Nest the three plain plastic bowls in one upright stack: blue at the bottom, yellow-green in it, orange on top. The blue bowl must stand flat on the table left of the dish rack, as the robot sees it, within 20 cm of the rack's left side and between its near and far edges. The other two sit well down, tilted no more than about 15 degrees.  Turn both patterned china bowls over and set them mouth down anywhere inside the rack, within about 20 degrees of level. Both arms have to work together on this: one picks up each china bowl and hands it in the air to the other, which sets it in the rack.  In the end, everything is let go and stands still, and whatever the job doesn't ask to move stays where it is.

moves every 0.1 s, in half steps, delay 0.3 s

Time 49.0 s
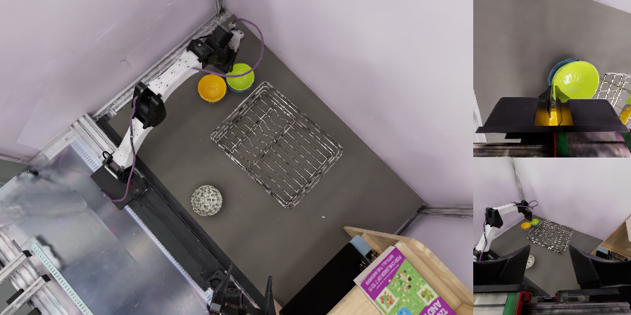C581 R509683218528500596596501472089 L495786390542586530578484439005

L493500502
L494498500
L496494502
L496494502
L496494502
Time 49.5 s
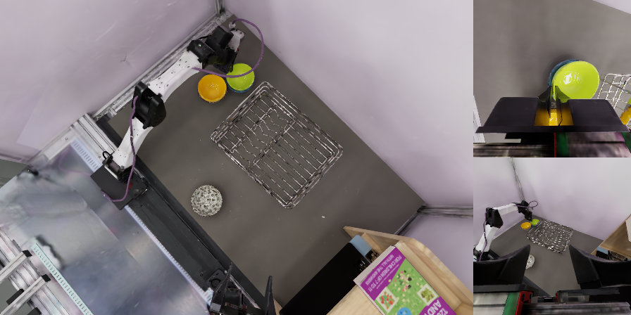C581 R509683218528500596596501472089 L495786390542586530578483440005

L497494500
L497494500
L497494500
L497494500
L497494500
L497494500
L497494500
L497494500
L497494500
L497494500
L499494499
L499496499
L499496499
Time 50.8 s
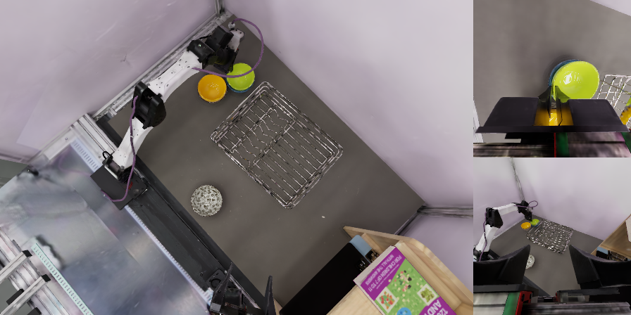C581 R509683218528500596596501472089 L495786390542585531579483441005

L500496497
L501496499
L501496499
L501496499500502500534
L501496499500500500534
L500496500500500500529
L501496501
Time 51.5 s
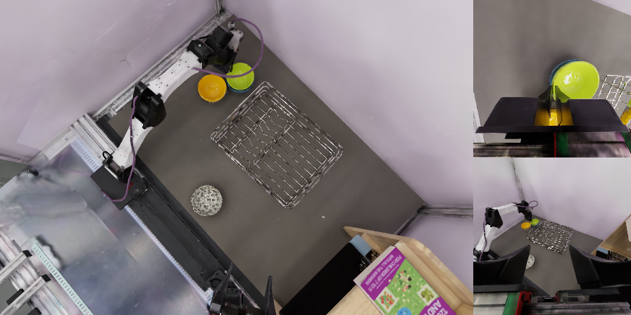C581 R509683218528500596596501472089 L495786390541586531579484441007

L503496503
L503496503
L503496503
L503470503
L501446501
L474420490
L442426474
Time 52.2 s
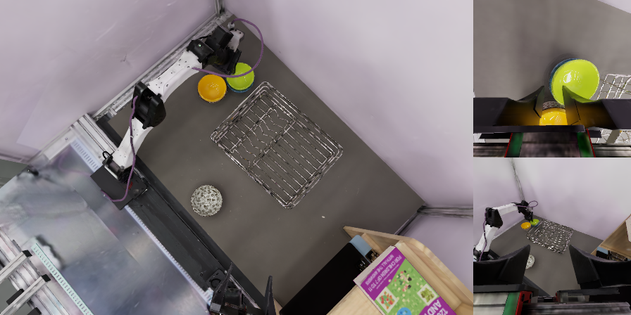C581 R509683218528500596596501472089 L495786390540586531579484441038

L412460457490500510500
L406464460492502509500
L417468466496502504500
L427490467494504503500
L437508468494504503500
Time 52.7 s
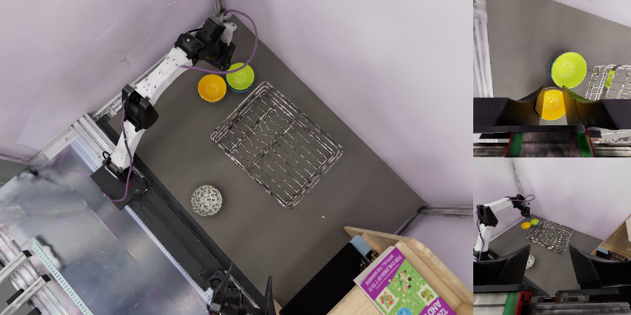C581 R509683218528500596596501472089 L488769387541585533580484442038

L448518477494506500500
L460520485496506499500
L473516491499506499500
L481520494
L488526495
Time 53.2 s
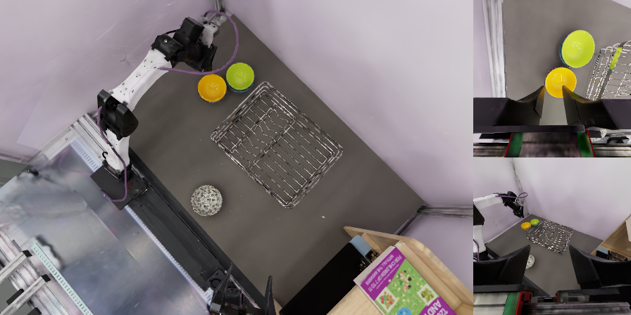C581 R509683218528500596596501472089 L472762381539586532581485443038

L491530495
L491532497
L490532499
L491530497
L493526499
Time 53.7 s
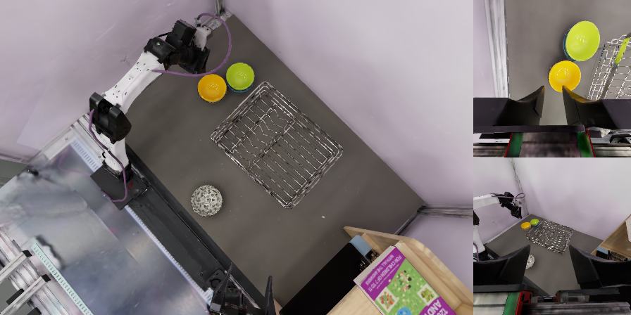C581 R509683218528500596596501472089 L467763379539587532580486442038

L499522501
L503520503
L504522501
L504522501
L503520500
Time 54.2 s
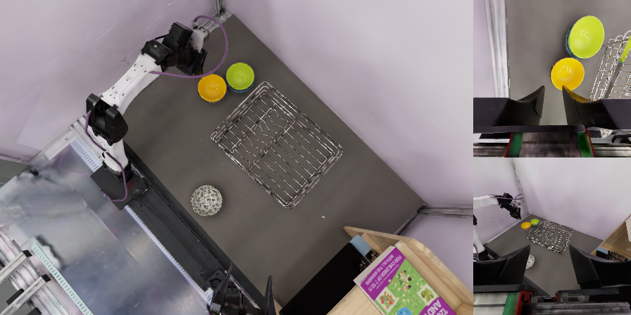C581 R509683218528500596596501472089 L465764378539586532580486442038

L503514503
L503512503
L500512500
L500510500
L499510499
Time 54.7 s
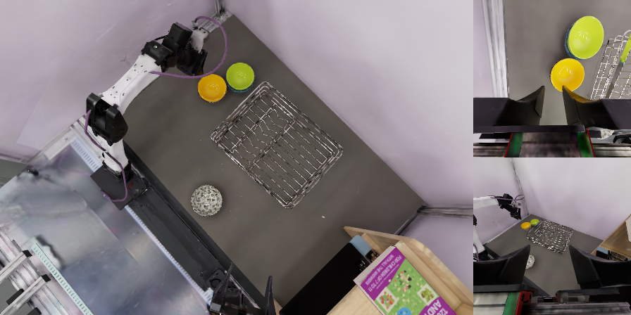C581 R509683218528500596596501472089 L465765378541586532579485441038

L499510499
L499510499
L499508499
L499510499
L499508499
L499508499
L499508499
L499504499
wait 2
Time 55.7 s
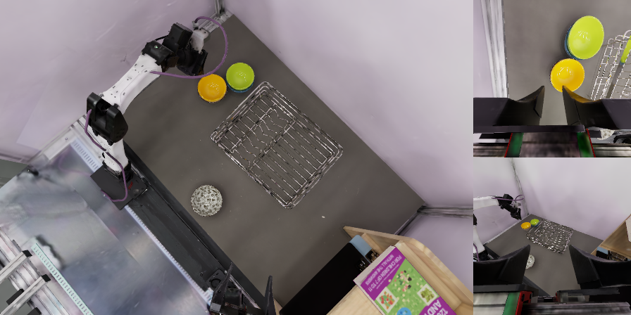C581 R509683218528500596596501472089 L465766379541586531579484441038

hold
L501524499
L501542499
L503542500
L507538507
L515526514507498495500
L515526514507498495500
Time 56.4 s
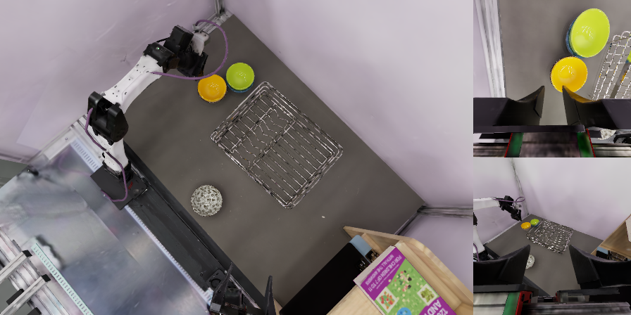C581 R509683218528500596596501472089 L464771377539587529579484441038

L513524512505498494500
L513518512504498496500
L513514509506500497500
L513510509506500497500
L512512508504500496500
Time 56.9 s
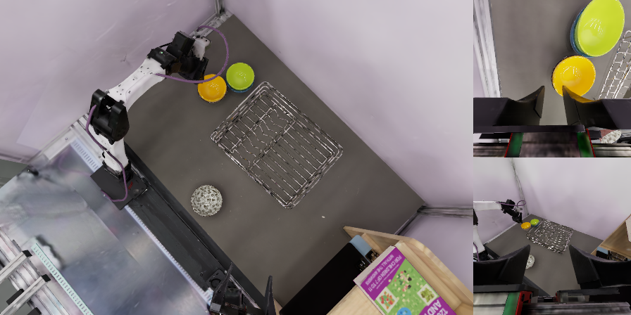C581 R509683218528500596596501472089 L464778377539588529579484441038

L510514507
L510514507
L510508507
L510502507
L510498507
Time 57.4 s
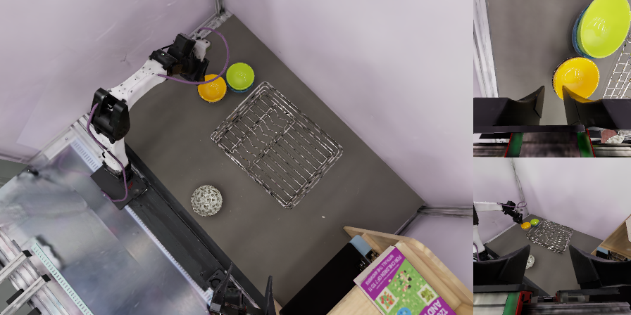C581 R509683218528500596596501472089 L465780378539587529579484441038

L509496505
L510498504
L509498503
L509498503
L507498501
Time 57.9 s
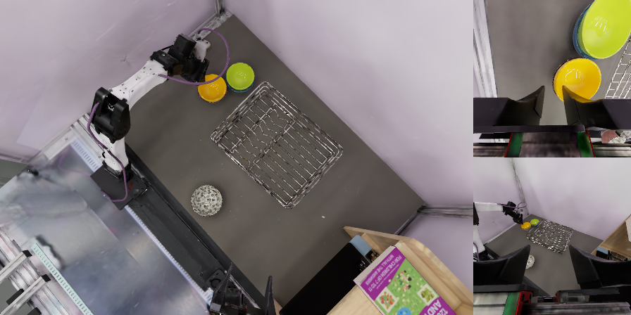C581 R509683218528500596596501472089 L465782378539587529579484441038

L504498501
hold
hold
hold
hold
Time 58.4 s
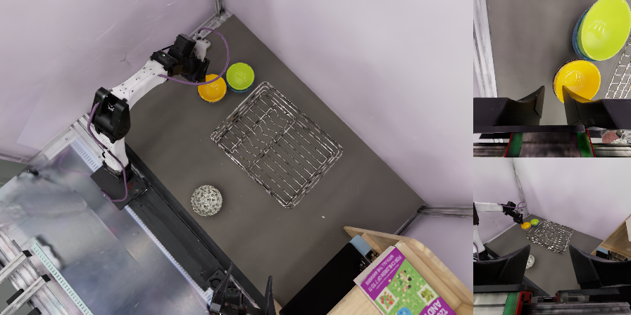C581 R509683218528500596596501472089 L466782379540586531579484441038

L501500499500498500462
L501500499500500500462
L500500500500500500476
L496500502
hold
hold
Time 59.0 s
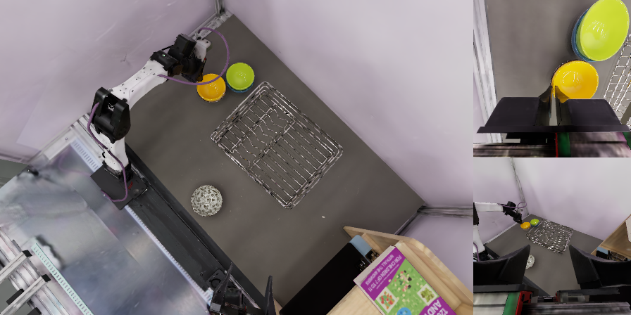C581 R509683218528500596596501472089 L466782379541586530579483441004

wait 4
L497472500
L497446500
L506410500501494501496
L516378501504490501497
L543384504506480500496
L565408500504472498496
L573442494500466500497
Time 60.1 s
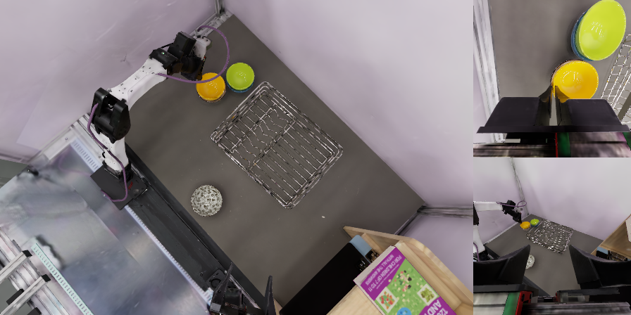C581 R509683218528500596596501472089 L466777379539587531580484442004

L569484496497464503496
L552504499495464506496
L540504504497466503496
L533494509500470500496
L527484509504474498496
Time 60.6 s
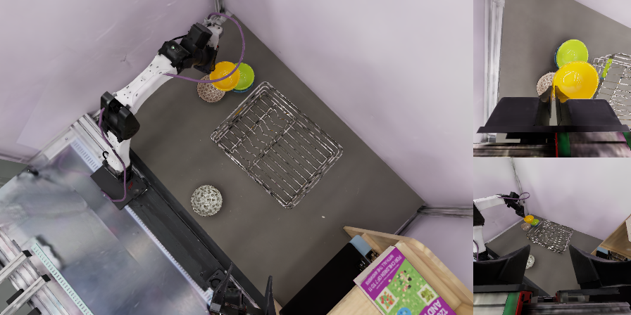C581 R509683218528500596596501472089 L480763380537584539586486451004

L523480508504480498496
L519484506504482498496
L517488505503484497496
L516492504501484499496
L517492505503484497496
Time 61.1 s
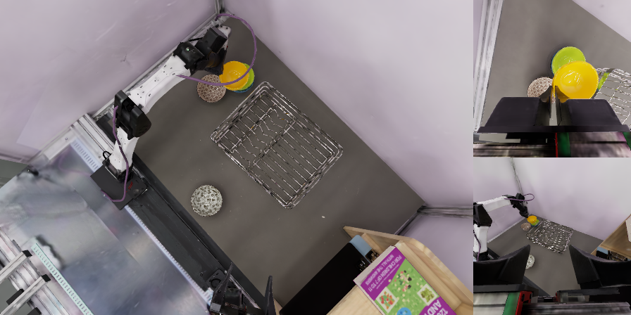C581 R509683218528500596596501472089 L487765380530585543592487463004

L520490505504486498496
L516488504504488498496
L513484504504490498496
L507482504503492497496
L502480504503494497496
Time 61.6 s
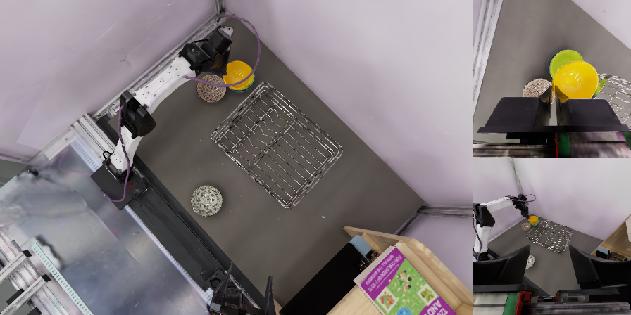C581 R509683218528500596596501472089 L490767381526585545594488469004

L502480504503496497496
L502480504503496497496
L502482504504496498496
L501488501
L500498500
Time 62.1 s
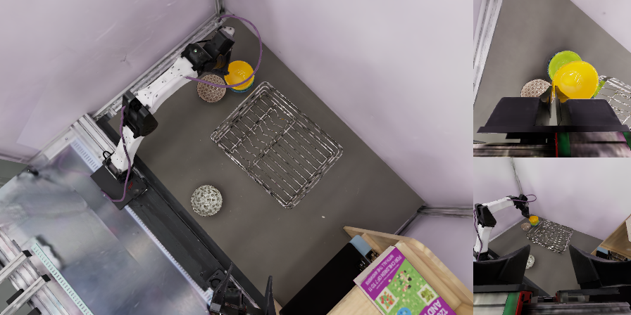C581 R509683218528500596596501472089 L491767381525585546595488471004

hold
hold
hold
hold
hold
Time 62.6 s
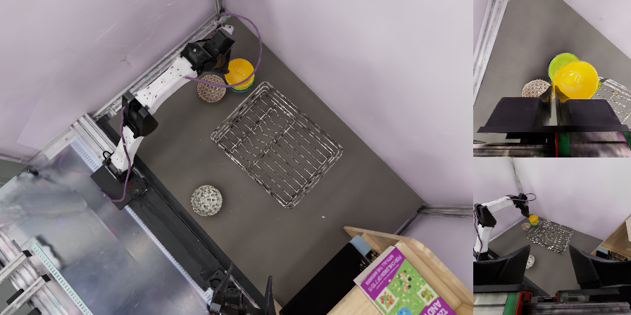C581 R509683218528500596596501472089 L491765381525584548595488472004

L505516515501500499496
L508530529504500498496
L508532532
L510538531
L507536525
L504532525506500497496
L501534523
L498530523
L498526523
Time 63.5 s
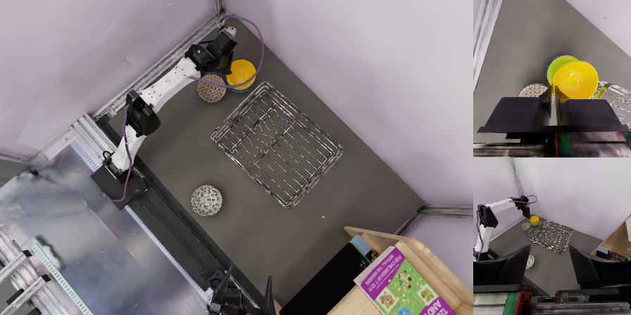C581 R509683218528500596596501472089 L493770383525584548595488472004

L498524520
L495528517
L495530514
L493526513
L495518512
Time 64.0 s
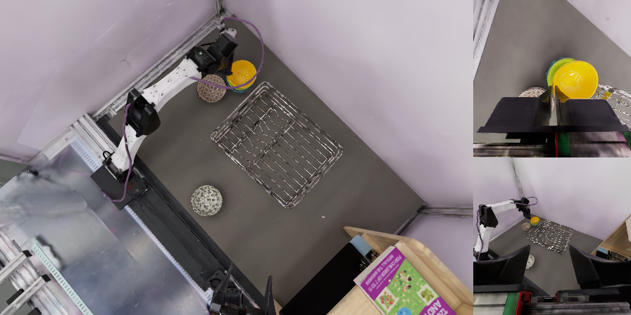C581 R509683218528500596596501472089 L493774384525584549595487472004

L496514510
L496512507
L495514509
L496512507
L497504506
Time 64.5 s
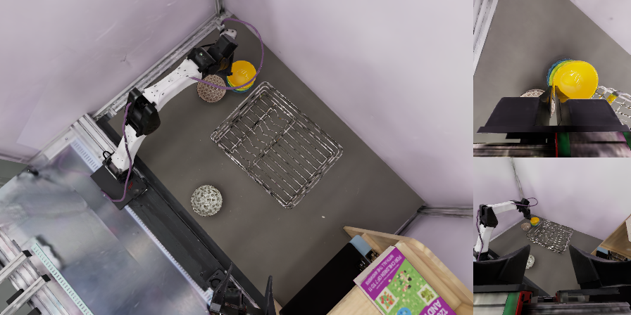C581 R509683218528500596596501472089 L493776385525583549595487473004

hold
hold
hold
hold
hold
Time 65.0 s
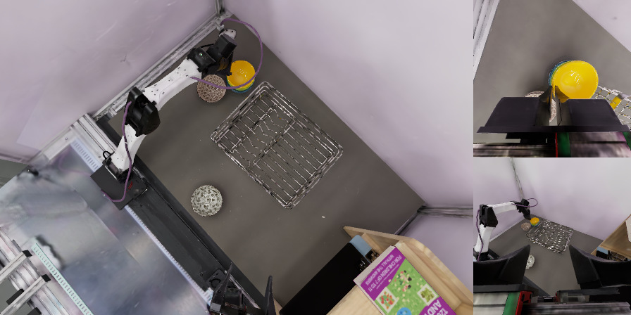C581 R509683218528500596596501472089 L492778386525583550595488472004

L501500499499500499535
L501500499500500500535
L500500497500500500530
L497502497
L497502497
hold
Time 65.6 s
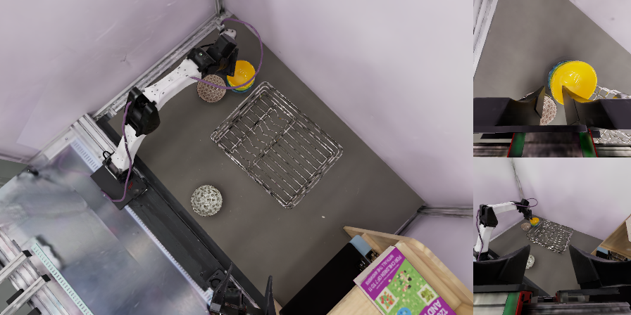C581 R509683218528500596596501472089 L493778386526583550595487471037

hold
L497472497
L496444496
L493434469499508507500
L491436442498516511500
L481458412495522520500
L480462422495520517500
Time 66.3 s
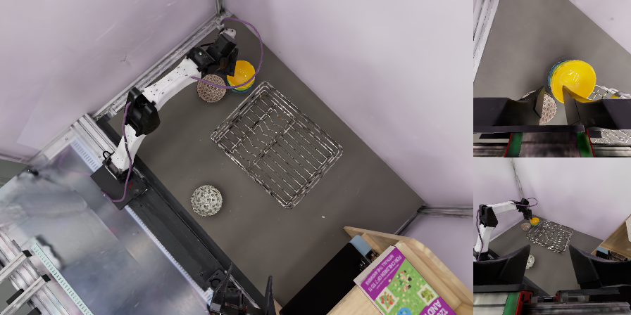C581 R509683218528500596596501472089 L493775386526583550595487471038

L483448416499520516500
L481442420502520513500
L475448406502522515500
L477456427502516513500
L480458424502516513500
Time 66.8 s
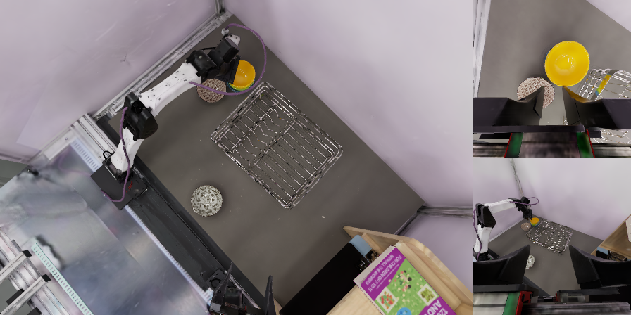C581 R509683218528500596596501472089 L492771375525586544592493462038

L477462424502516513500
L468468408501518517500
L473468426501516514500
L477464424502516513500
L474466425503514514500
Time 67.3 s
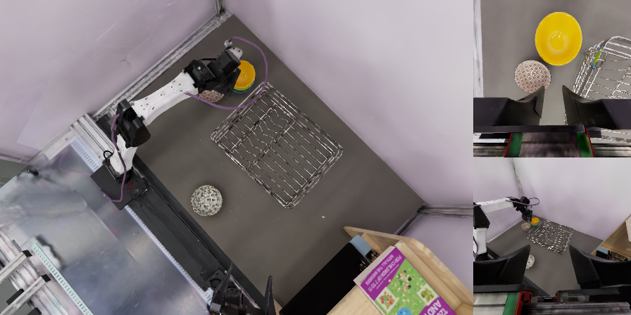C581 R509683218528500596596501472089 L491767363524588541589498454038

L467474409503516517500
L470474426503512514500
L472474425502514513500
L470474426502512513500
L463480414502514515500
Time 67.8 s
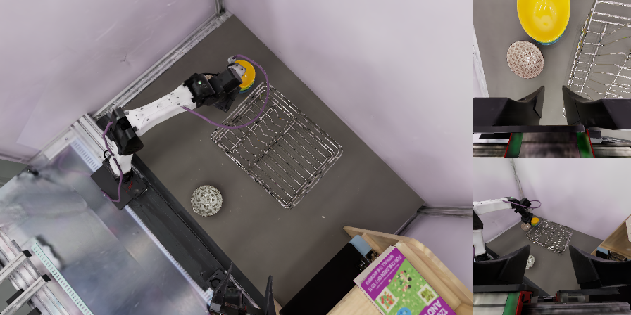C581 R509683218528500596596501472089 L488764346521590537582504443038

L468482432502510513500
L470480426502512513500
L470480426502510513500
L463486414501510514500
L468486429502506513500
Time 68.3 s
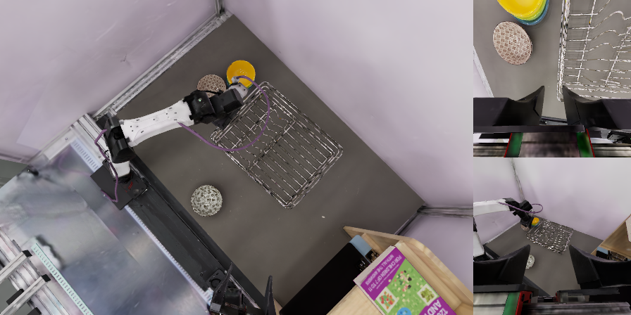C581 R509683218528500596596501472089 L487763332520592535575509434038

L466486428500508511500
L468486429502506513500
L461490418502508515500
L466488433502506513500
L465490429502508513500
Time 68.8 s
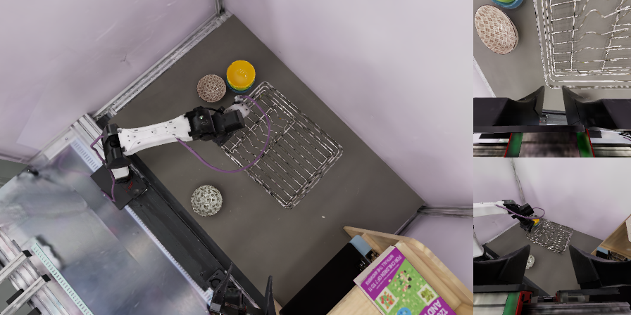C581 R509683218528500596596501472089 L485762318518593532568512428038

L462490432502506513500
L460494419502508515500
L464492436502506513500
L463494433503508514500
L462498435503506514500
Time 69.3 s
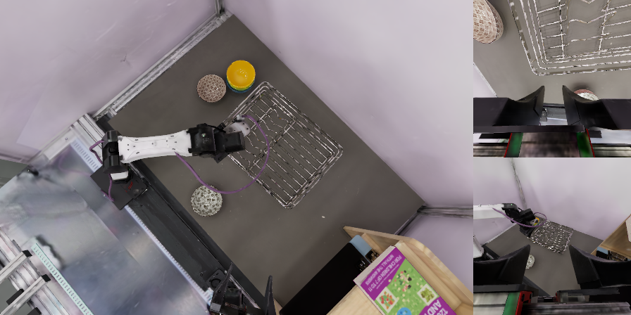C581 R509683218528500596596501472089 L483763304515594530562515423038

L462500424503510517500
L465500438503508514500
L465504438503508517500
L467510439502506518500
L467516426502508521500
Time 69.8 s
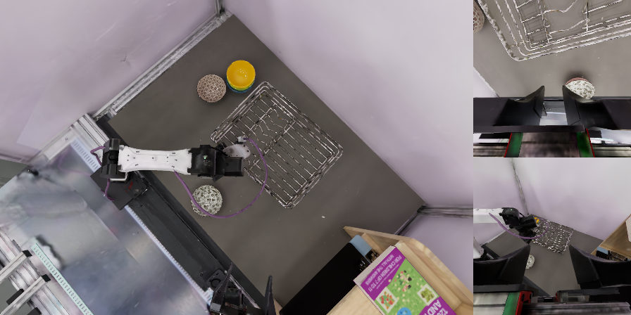C581 R509683218528500596596501472089 L481763288513595528553517417038

L474514440502508518500
L476516434502508518500
L476514434502508518500
L477516422502512518500
L478514436501510517500
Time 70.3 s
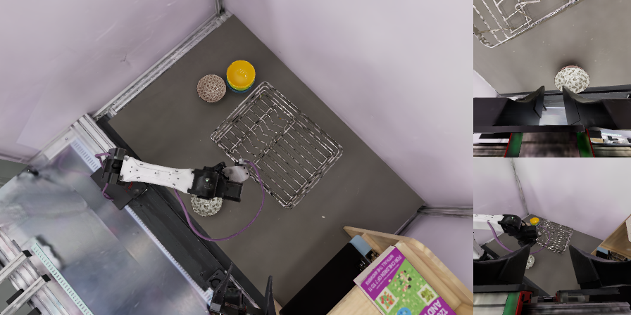C581 R509683218528500596596501472089 L478766275510596527545520413038

L473518434502510518500
L475516442501508517500
L479516440502508518500
L476518440502510518500
L477512460502506515500
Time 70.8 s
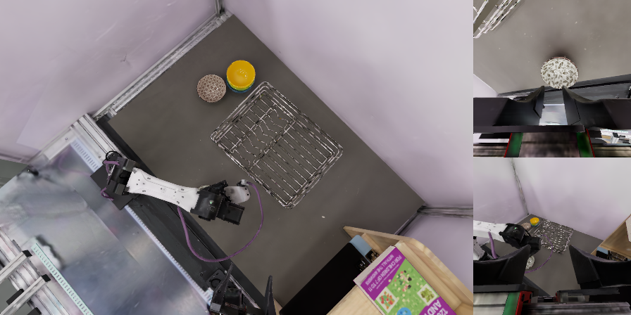C581 R509683218528500596596501472089 L478769262507596526536522409038

L476508473502504515500
L478504480503502514500
L479504478503504514500
L478508477503504514500
L477508481503504514500
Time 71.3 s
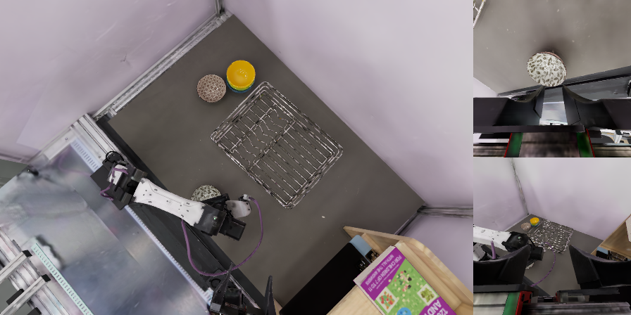C581 R509683218528500596596501472089 L477773252504597524530522407038

L480506484505502513500
L481504485505502513500
L480504484505502513500
L478502488505502513500
L477500495503500511500
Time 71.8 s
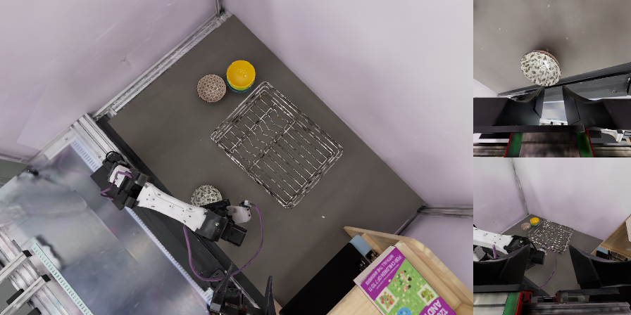C581 R509683218528500596596501472089 L477774248503597524527522406038

L479498499505500510500
L480496504505500510500
L480496504505500510500
L480496504505500510500
L482498502505500510500
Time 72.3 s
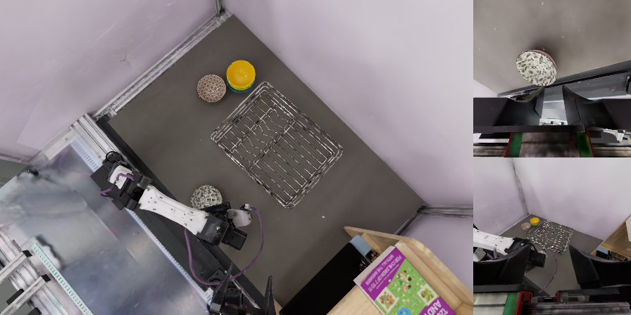C581 R509683218528500596596501472089 L477775246502597524525522406038

L486498501505500507500
L492500500
L496500502
hold
hold
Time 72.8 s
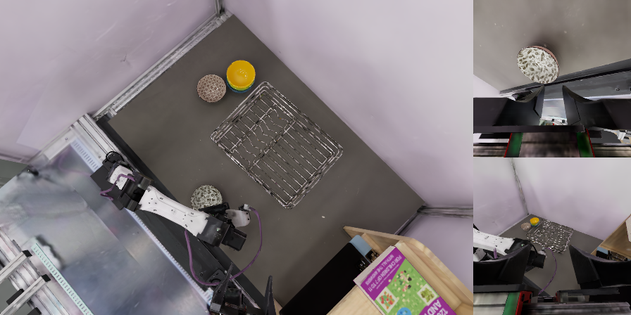C581 R509683218528500596596501472089 L475775246499597525524525406038

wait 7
L506524500500500503500
L509546503502500504500
L507546501
L506554500503500506500
L503550503502500507500
L503548506502500507500
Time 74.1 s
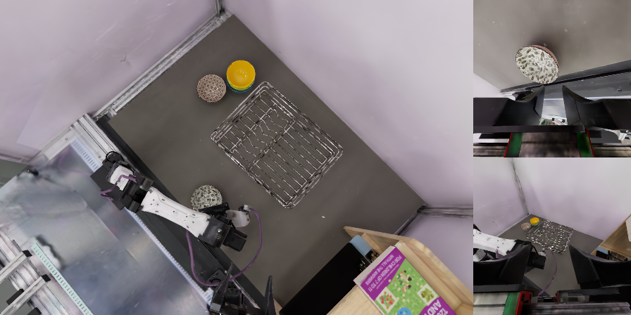C581 R509683218528500596596501472089 L475777246497596526523526406038

L502546507502500507500
L499536507
L497532506
L497530506
L496530504
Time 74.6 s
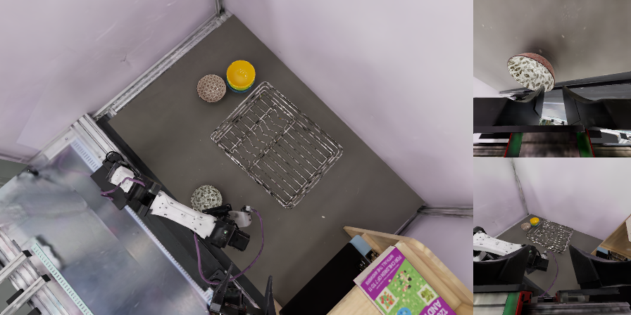C581 R509683218528500596596501472089 L476785246494596528523528407038

L497532506
L497532506
L496526507
L495520506
L495514506
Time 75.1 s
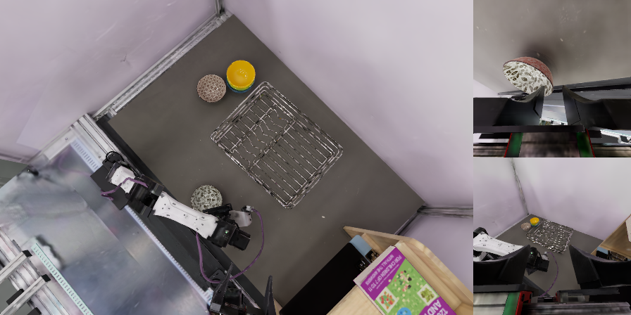C581 R509683218528500596596501472089 L476788246494596528523528407038

L495512506
L495512506
L493512507
L495510506
L496508504
hold
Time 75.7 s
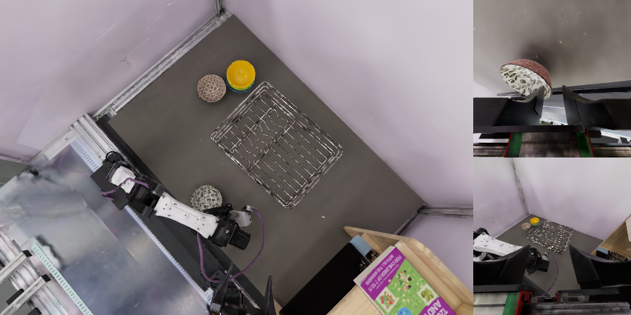C581 R509683218528500596596501472089 L477790246494596528523528407038

hold
hold
hold
L497500500501500501462
L499500499501500501462
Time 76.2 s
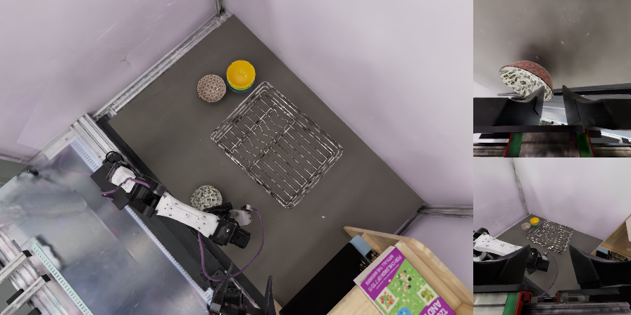C581 R509683218528500596596501472089 L476791246493596528523529407038

L499500499501500501475
L500500500501500501495
L499500499501500501495
L499500499501500501495
R495510523502496510486
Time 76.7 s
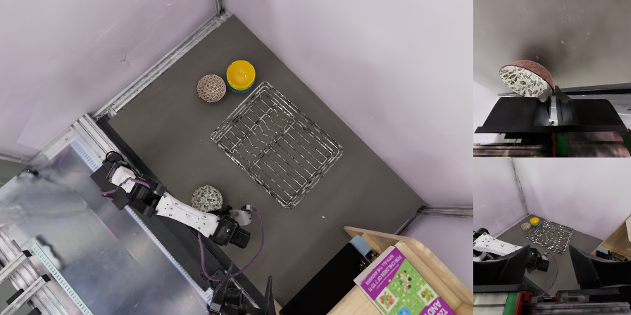C581 R509683218528500596596501472089 L476791247493596528522529407006

R490518546505494518486
R490530570507490534489 L499472501
R485536587509482544500 L499446501
R486520568510484536500 L499444501
R485518563513480539500 L499432513491500486495
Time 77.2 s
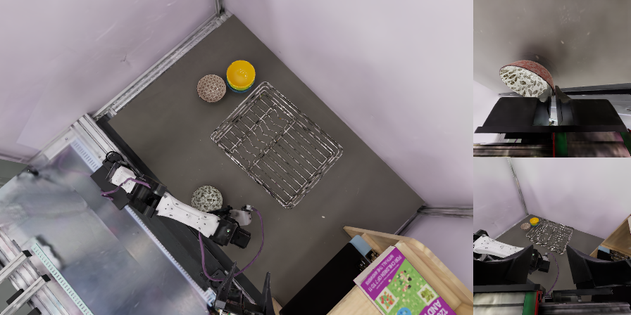C581 R510685219530501595595503470076 L476791247492596528522529407006

R481516556517476543500 L497430524482500478495
R491526551517478549500 L498416534472502466495
R495536550515478552500 L517390538464504450495
R488540546515474555500 L534374537460504441495
R487540540515474555500 L538374535459506438495
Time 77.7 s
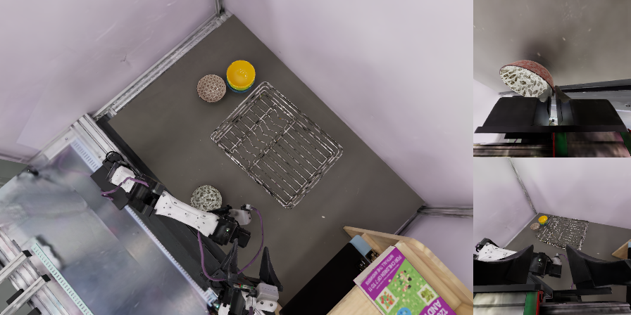C581 R511694232525506597593527474075 L475788248492596526523527406006

R484520526513478539500 L533408520470508453495
R484520526514480538500 L529416522471510457495
R484524529514480538500 L532414521471510457495
R488530525511484532500 L526422519474510460495
R494538530510486536500 L529400527473508453495
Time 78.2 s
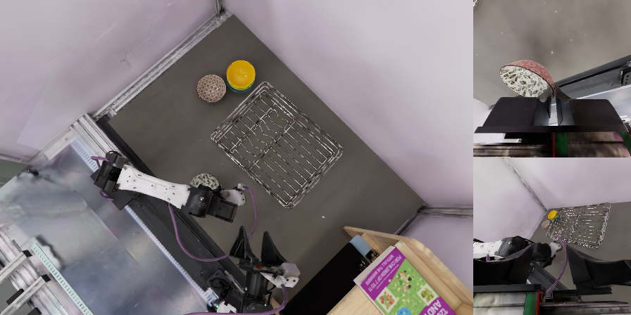C581 R513705240516510598581555481075 L476772257515599507528503404006

R494536536513486536500 L532388527470508447495
R494532533511488532500 L529400522473508453495
R496536540511488535500 L531394526471508449495
R496534545514488535500 L531392526471510446495
R497526538515490531500 L529402519474510451495
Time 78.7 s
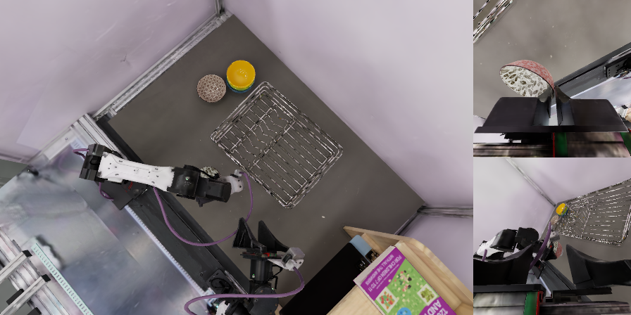C581 R513716246507510599568573488075 L477762264529595493526485405006

R495534547514488535500 L533392523472510444495
R491530551516486536500 L536382523471512440495
R489518541517488529500 L534394513474512446495
R488524546515486533500 L535386518474512440495
R488518549517486538500 L535382516472514436495
